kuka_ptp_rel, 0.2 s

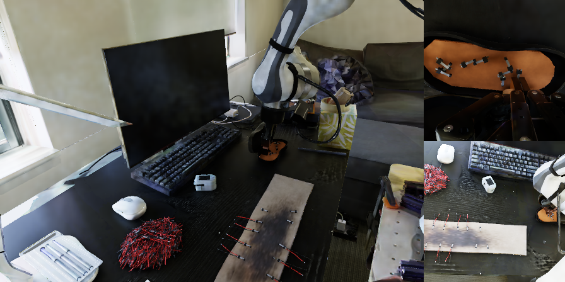R joints -27 30 4 -133 13 169 -46, 493 -211 27, 12 2 -99, -19 98 0, 3. Camera 158 611 497, 50 -75 -44, -84 -54 -5

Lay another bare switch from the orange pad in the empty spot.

PTP_REL {A1 0.39, A2 -2.41, A3 -0.47, A4 -0.70, A5 -0.26, A6 -1.72, A7 0.43}
GRIP(0.2)
